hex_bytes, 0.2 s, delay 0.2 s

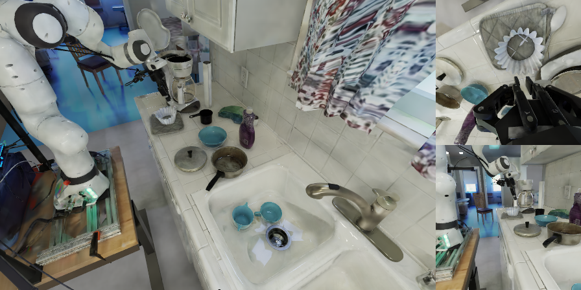R -269 589 1006, 30 95 -12, -11 15 98, 17. Camera 739, 0 68 73, 100 0 0

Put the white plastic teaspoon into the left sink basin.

8D18A97E17EA7C8856CD0
